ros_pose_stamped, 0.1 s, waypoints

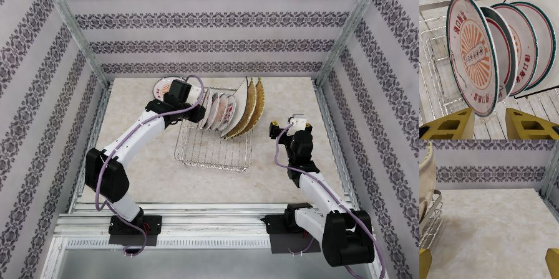R 349 -301 187, 97 -8 -25, -7 -100 2, 93. L 392 56 218, 53 -43 -73, -48 -86 16, 23. Camera -159 6 956, 50 1 -87, 0 -100 -1
right_pose: {position: {x: 0.3486, y: -0.3006, z: 0.1875}, orientation: {x: 0.789, y: -0.022, z: 0.613, w: 0.032}}
right_gripper: {position: 0.0929}
left_pose: {position: {x: 0.3916, y: 0.0560, z: 0.2180}, orientation: {x: 0.907, y: -0.205, z: 0.329, w: 0.164}}
left_gripper: {position: 0.0231}

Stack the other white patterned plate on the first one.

right_pose: {position: {x: 0.3487, y: -0.3006, z: 0.1879}, orientation: {x: 0.788, y: -0.022, z: 0.614, w: 0.032}}
right_gripper: {position: 0.0930}
left_pose: {position: {x: 0.3882, y: 0.0577, z: 0.2169}, orientation: {x: 0.908, y: -0.214, z: 0.324, w: 0.158}}
left_gripper: {position: 0.0233}
